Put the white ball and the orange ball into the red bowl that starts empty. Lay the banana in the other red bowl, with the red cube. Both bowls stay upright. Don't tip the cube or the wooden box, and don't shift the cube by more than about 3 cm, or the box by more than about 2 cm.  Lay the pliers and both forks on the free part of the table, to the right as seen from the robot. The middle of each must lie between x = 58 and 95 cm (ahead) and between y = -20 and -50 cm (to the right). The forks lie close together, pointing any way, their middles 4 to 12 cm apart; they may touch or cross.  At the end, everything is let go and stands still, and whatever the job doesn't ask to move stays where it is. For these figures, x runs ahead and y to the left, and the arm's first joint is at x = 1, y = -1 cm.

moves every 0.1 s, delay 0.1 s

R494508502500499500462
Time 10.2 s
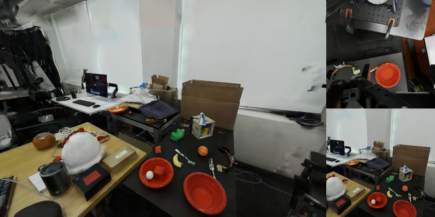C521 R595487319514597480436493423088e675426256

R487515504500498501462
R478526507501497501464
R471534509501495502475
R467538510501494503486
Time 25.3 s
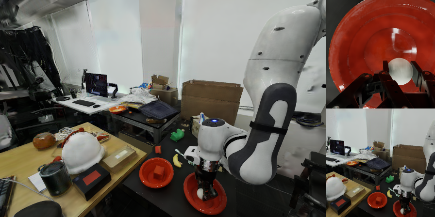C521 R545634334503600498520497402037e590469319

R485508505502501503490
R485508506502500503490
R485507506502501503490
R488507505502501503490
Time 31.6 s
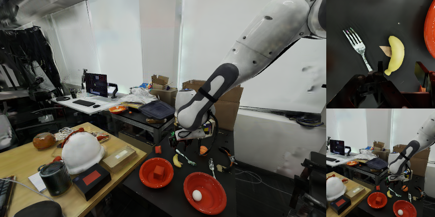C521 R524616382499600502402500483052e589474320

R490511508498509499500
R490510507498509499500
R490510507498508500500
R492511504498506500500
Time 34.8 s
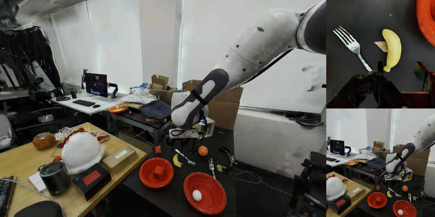C521 R521619385500600499400500494052e587480320

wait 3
R497509502
R495518504501501501500
R495530504501502501500
R494540505501503501500
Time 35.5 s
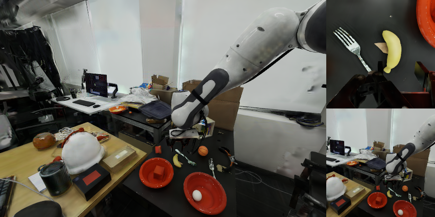C521 R522620384501600499400501495052e587481320

R492537508501503501500
R490537510502502502500
R489534512502502503500
R488532512502501503500
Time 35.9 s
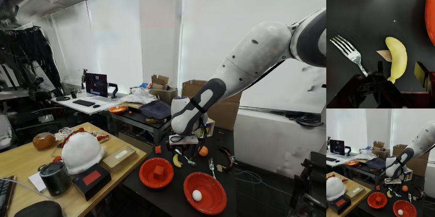C521 R523629383503600498400502497052e585487321

R489528512502501503500
R489525512502501503500
R490522511502501503500
R490520511502501503500
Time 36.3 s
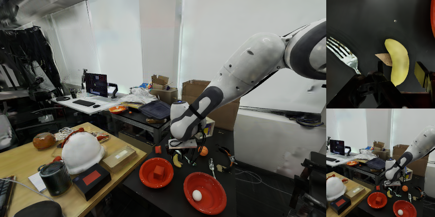C521 R522634383503600498400503497052e585492321

R491519511502501503500
R493519509502501503500
R494518508502501503500
R495517508502501503500
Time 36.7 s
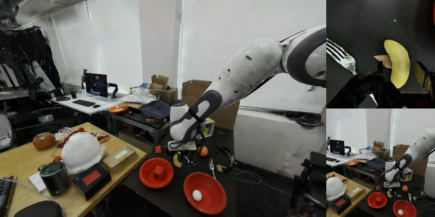C521 R522636384503600498400503497052e585494322

R494514508502500503500
R493512508502500503500
R492510509501500503500
R492509509501500503500
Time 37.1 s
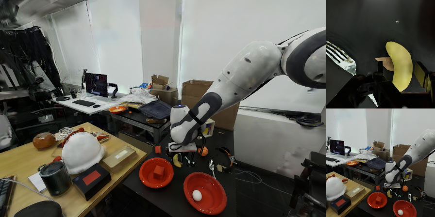C521 R523637383503600499400503497052e585495322

R493509509501500503500
R494510508501500503500
R495510507501500503500
R496508506
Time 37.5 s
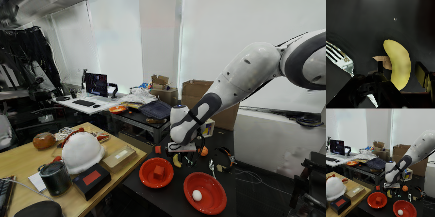C521 R522639385501600499400501498052e585497322

R497504503
R497500501
R498498500
R499497499
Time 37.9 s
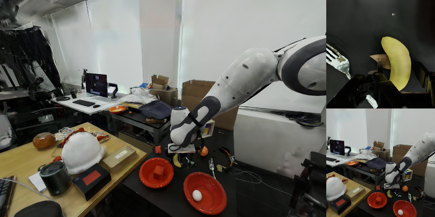C521 R520640386500600500400500498052e585499323

R501498499
R502498498
R502499498
R502499498
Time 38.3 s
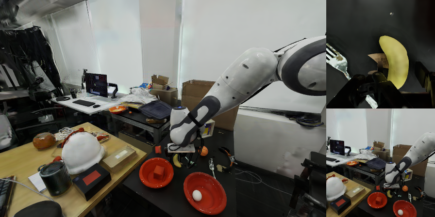C521 R520640386499600500400499497052e585499323

R502499498
R502499498
R502499498
R502499498
R502499498
R502499499
R502498499
R501498499
R501498499
R501498499
R501498500500500500460
